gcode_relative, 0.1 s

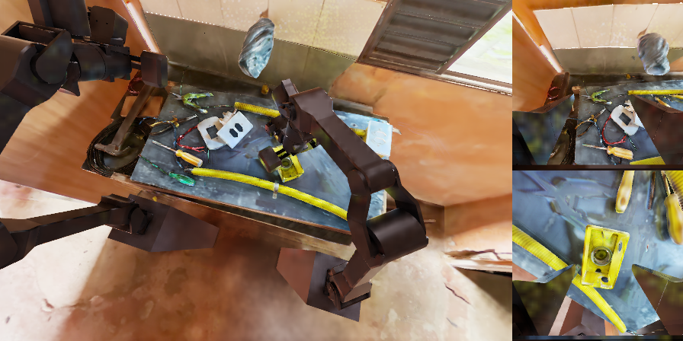R 301 -83 73, 0 0 -100, 74 -68 0, 86. L 350 302 273, 76 1 -66, 0 -100 -1, 86. Camera 37 -59 645, 32 10 -94, 28 -96 0

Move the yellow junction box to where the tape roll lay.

T1 G91 G1 X0.0 Y0.7 Z0.1 A-0.1 B-0.3 C-1.8 S86.0
T2 G91 G1 X0.0 Y0.0 Z0.0 A0.0 B0.0 C0.0 S85.9
